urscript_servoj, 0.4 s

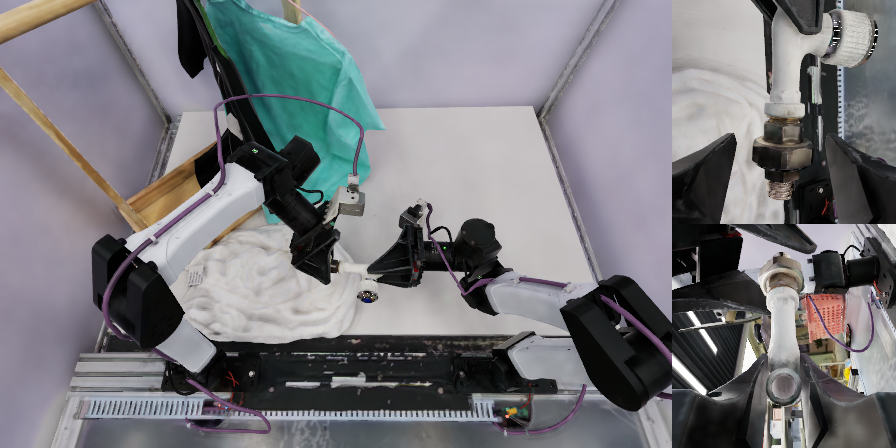R joints 28 76 17 57 -59 97, 157 -34 205, 5 100 -1, -15 -1 -99, 23. L joints -35 93 85 -75 49 44, 170 51 206, -38 -66 -65, -88 4 47, 67. Camera -110 13 856, 49 3 -87, 1 -100 -3
servoj([0.4920, 1.3308, 0.3042, 0.9924, -1.0258, 1.6854]) # right
rq_move(186) # right
servoj([-0.6041, 1.6316, 1.4764, -1.3065, 0.8550, 0.7693]) # left
rq_move(56) # left

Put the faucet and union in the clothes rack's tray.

servoj([0.4920, 1.3307, 0.3042, 0.9923, -1.0248, 1.6853]) # right
rq_move(255) # right
servoj([-0.6027, 1.6340, 1.4796, -1.3081, 0.8548, 0.7717]) # left
rq_move(215) # left
